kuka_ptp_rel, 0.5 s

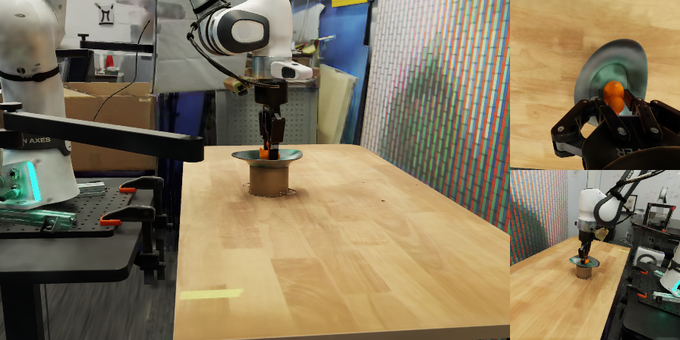R joints 6 12 9 -139 -4 152 7, 473 133 94, 0 0 -100, -19 98 0, 36. Camera 384 -1047 339, 4 97 -23, 100 -4 1

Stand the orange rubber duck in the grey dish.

PTP_REL {A1 -0.07, A2 0.02, A3 0.07, A4 0.03, A5 0.08, A6 -0.05, A7 -0.17}
GRIP(50.2)
